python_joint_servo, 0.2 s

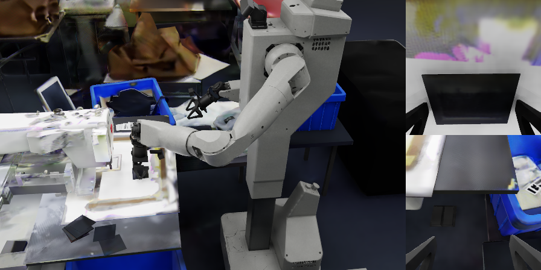R joints 38 -5 -3 136 -5 -46 0, 370 -241 424, 80 2 -60, 2 -100 0, 75. L joints 66 43 -88 -88 -36 -34 68, 618 168 389, 11 3 -99, -8 100 2, 89. Torso joints -162. Base. Head -8 55. Camera 481 1591 1540, -8 -82 -56, -99 10 0
right.servo_j([0.657, -0.079, -0.055, 2.379, -0.093, -0.802, 0.004])
right.gripper.move(0.075)
left.servo_j([1.157, 0.746, -1.541, -1.535, -0.633, -0.600, 1.186])
left.gripper.move(0.089)
torso.move(-0.162)
base.move(0.000, 0.000, 0.000)
head.move(-0.140, 0.966)

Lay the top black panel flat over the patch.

right.servo_j([0.659, -0.125, -0.082, 2.373, -0.111, -0.801, 0.065])
right.gripper.move(0.052)
left.servo_j([1.169, 0.750, -1.539, -1.562, -0.606, -0.594, 1.217])
left.gripper.move(0.090)
head.move(-0.140, 0.969)
